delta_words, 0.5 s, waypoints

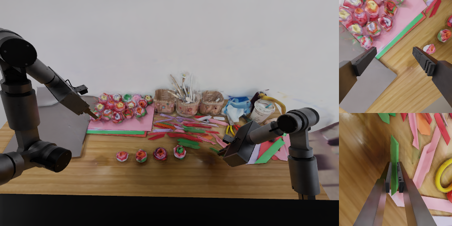R 221 618 304, -28 94 20, 58 0 81, 9. L -291 462 389, 18 96 20, 72 1 -69, 59. Base. Head 0 50. Camera 653, 1 77 64, 100 -1 0

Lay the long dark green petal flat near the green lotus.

R left 1 up 47 near 36 tipaway 0 close 4 L close 1 B500500500 E500499
